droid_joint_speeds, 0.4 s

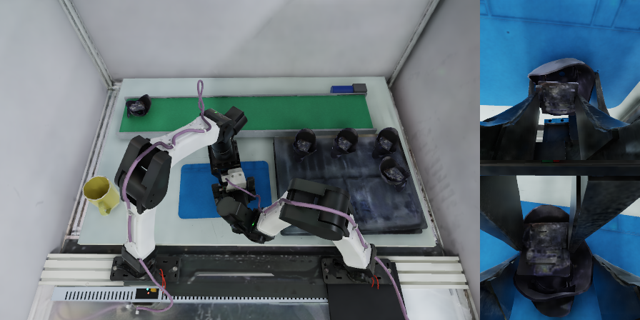R joints 71 121 48 47 56 21, 269 60 31, 95 20 -24, 21 -98 2, 76. L joints -36 115 88 -60 0 -45, 283 72 67, 6 -4 -100, 16 -99 5, 39. Camera -173 9 950, 50 2 -86, 1 -100 -2

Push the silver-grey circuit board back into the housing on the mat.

[0.00, 0.00, -0.01, 0.01, 0.00, 0.00, 0.27, 0.00, 0.01, 0.01, -0.01, 0.00, 0.00, 0.67]
